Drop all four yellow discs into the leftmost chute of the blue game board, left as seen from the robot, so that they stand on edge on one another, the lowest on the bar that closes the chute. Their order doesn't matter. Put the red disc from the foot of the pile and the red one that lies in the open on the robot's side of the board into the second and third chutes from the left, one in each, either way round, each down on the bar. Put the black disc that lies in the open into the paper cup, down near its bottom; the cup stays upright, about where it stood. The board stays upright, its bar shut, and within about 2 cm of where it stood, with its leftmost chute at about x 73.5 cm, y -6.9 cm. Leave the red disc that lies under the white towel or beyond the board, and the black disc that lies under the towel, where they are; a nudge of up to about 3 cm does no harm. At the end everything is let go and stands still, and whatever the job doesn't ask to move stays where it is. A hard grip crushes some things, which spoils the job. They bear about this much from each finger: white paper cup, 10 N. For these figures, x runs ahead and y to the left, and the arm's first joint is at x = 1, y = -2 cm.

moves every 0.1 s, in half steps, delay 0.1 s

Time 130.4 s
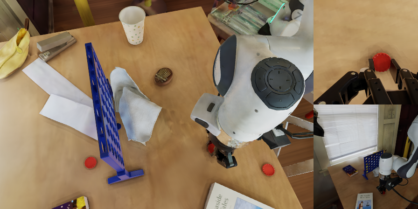C564 R539639288500600500525500403030e561492370

R484368511
R466362513497500516490
R455368516495500530490
R449388518492500544490
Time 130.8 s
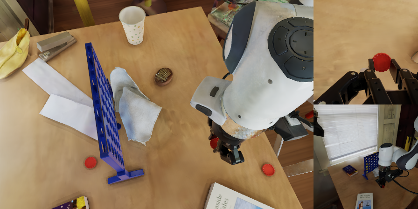C564 R536621287498600498525499403030e569484375

R451400516488500550490
R446410510486502555490
R442412508484504557490
R434416504482504557490
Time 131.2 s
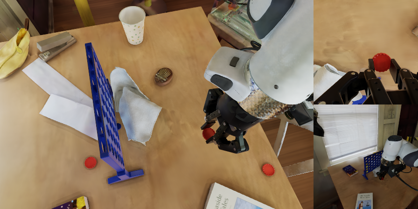C564 R528607289475597495527501404030e584475376

R434416496480502555490
R434420492478502553490
R433422486478502551490
R433426482478502551490
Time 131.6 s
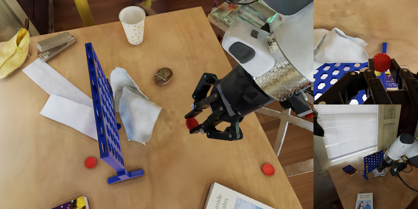C564 R517596291448585489526504404030e594471376

R431428477476500551490
R425430475476500551490
R423432473478500551490
R421436471478500549490
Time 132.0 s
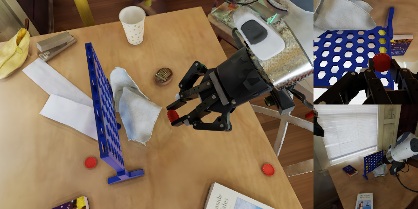C564 R506587291427566483526504404030e597470376

R421442467478500549490
R419452465478498547490
R417464463478496545490
R418480461479496537490
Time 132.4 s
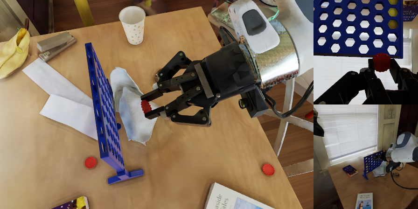C564 R493576290411541479525505403030e595471375

R425494463481496527490
R435504462485496517490
R445510464486496513490
R459512468488498506490
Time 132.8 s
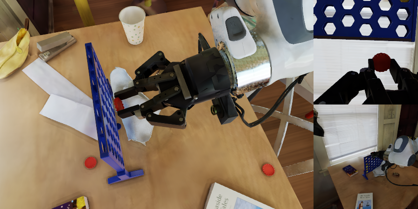C564 R483571289406523477525504403030e588473375

R467518469490498502490
R471522471492498498490
R473522473494496496490
R473524475494496496490
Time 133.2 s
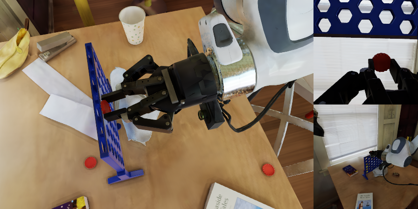C564 R478571287405519476524503403030e583476375

R475526475494496496490
R475526475496496494490
R477526477496498494490
R483524479496498494490
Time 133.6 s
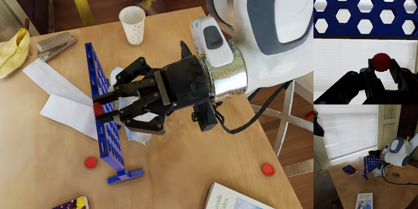C564 R475571287405518476525502403030e580477375

R489524478496496496490
R493524480498496496490
R493522480498496496490
R493522482
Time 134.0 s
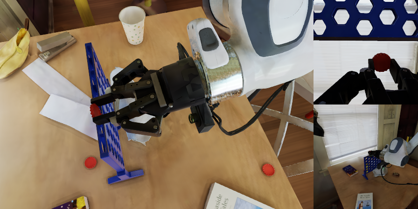C564 R474572286405519476525501403030e579478375

R495518482
R496514488
R498508492
hold
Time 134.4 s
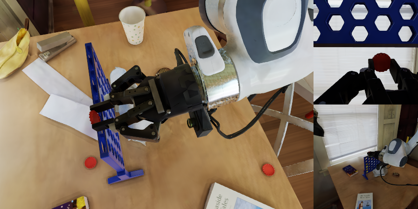C564 R473574284405520475526501403030e577479374

hold
R502498502
R504498502
R504498502
